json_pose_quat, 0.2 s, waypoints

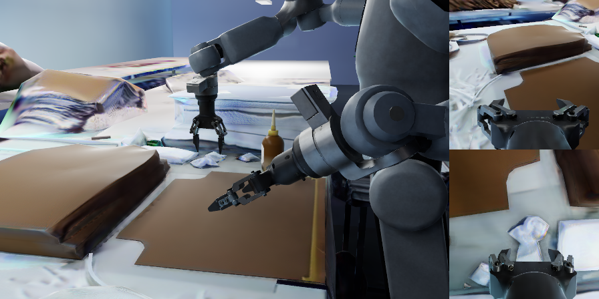R 556 -289 39, -1 -8 -100, 100 -9 0, 76. L 310 318 125, 79 -24 -56, -29 -96 0, 103. Camera 101 989 398, 29 -92 -25, -95 -30 -1
{"right": {"position": [0.556, -0.289, 0.039], "rotation": [0.028, 0.737, 0.674, -0.030], "gripper": 0.076}, "left": {"position": [0.310, 0.318, 0.125], "rotation": [0.069, 0.874, -0.130, 0.463], "gripper": 0.103}}

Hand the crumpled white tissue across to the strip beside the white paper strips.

{"right": {"position": [0.558, -0.293, 0.030], "rotation": [0.031, 0.737, 0.674, -0.030], "gripper": 0.075}}
